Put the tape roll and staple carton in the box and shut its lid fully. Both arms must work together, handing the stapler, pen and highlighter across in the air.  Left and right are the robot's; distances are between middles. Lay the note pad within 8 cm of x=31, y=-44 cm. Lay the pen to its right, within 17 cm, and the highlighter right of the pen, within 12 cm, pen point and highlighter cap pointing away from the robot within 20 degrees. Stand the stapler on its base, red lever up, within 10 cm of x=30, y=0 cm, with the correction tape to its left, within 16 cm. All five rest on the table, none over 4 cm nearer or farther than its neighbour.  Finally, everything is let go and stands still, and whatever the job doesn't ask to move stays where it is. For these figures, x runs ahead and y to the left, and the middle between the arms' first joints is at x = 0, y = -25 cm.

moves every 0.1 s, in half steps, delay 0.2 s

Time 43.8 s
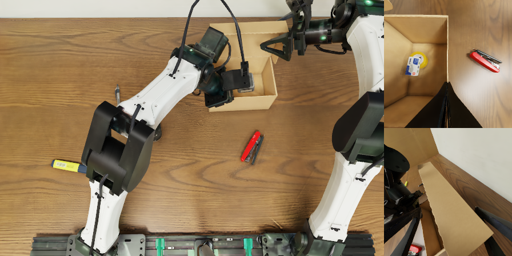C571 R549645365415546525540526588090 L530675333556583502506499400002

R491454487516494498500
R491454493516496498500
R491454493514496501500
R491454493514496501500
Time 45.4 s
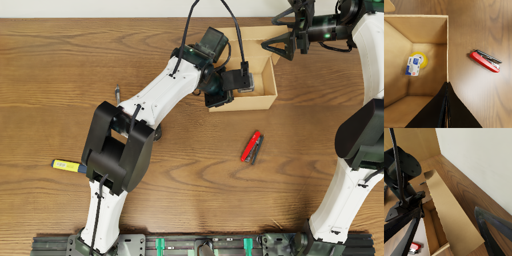C571 R547638362415546526538517591090 L530675333556583502506499400002

hold
L500502500498500500540
R498502500 L500502500498500500540
L503466510506500497532
L504434518512500495510
L506416522515502492505
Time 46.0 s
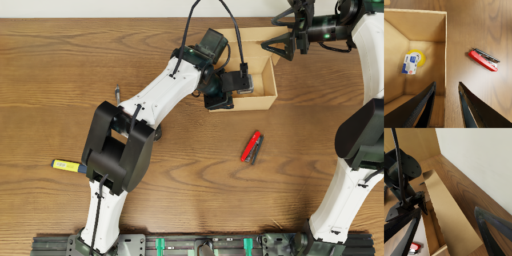C571 R547638362415546526538517591090 L529676332555583500506496400043

L501400526517498490500
L490394521517494490500
R499500494500496498500 L475406506513484493500
R501502488502494496500 L466416497512474495500
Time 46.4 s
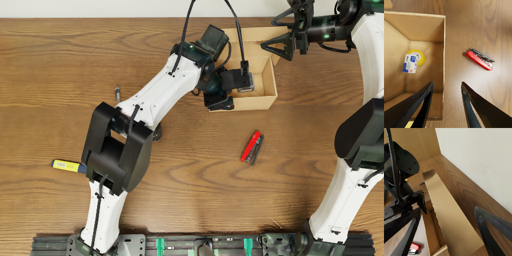C571 R547639362415546526538518591090 L528673331554584499507494400049

R502504480505492491500 L456434486508466497500
R504506478511488489500 L451454489508460499500
R506514463511484485500 L446466481508456501500
R508520455512482481500 L441470474508452501500
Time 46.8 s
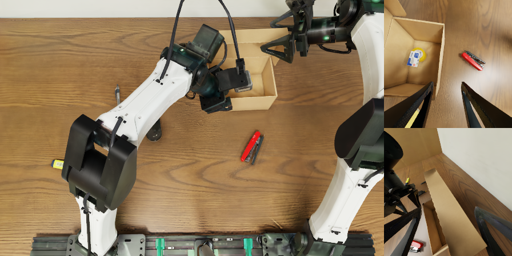C571 R547639360415547524536519591090 L525666327555583505517495402050

R513528448516476476500 L437466472508454501500
R516536442520474474500 L435464474508456501500
R519544448523470472500 L434466484508454501510
R522548454523466472500 L431468491508450501510
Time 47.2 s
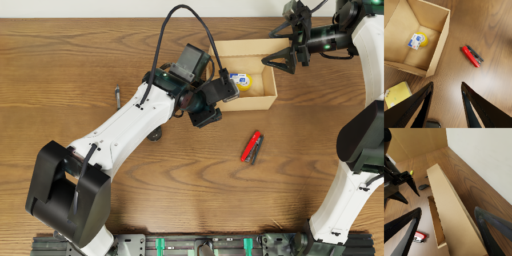C571 R547642352416552517528515595090 L516666319552584515537494407050

R524552457517470472500 L427468497508444501505
R524558457513472473500 L424470501508442501500
R524564459509476473500 L420470506510440501500
R522562462507478473500 L416472508510440501500
